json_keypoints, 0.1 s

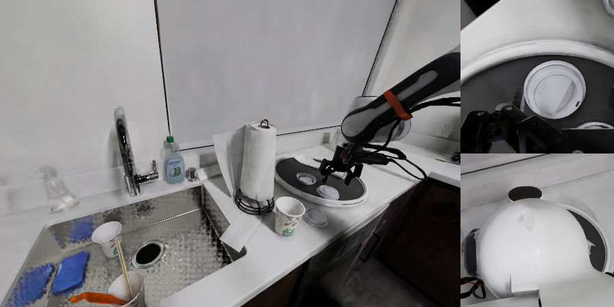R 500 -82 91, -1 1 -100, 47 88 0, 88. Camera 143 555 473, 83 -36 -42, -38 -92 5
{"arm": {"points": [501.0, -82.9, 211.3, 475.3, -129.6, 91.1, 525.5, -34.5, 91.5]}}

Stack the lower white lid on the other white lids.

{"arm": {"points": [518.2, -95.4, 163.6, 493.1, -143.2, 43.7, 542.1, -47.4, 43.5]}}
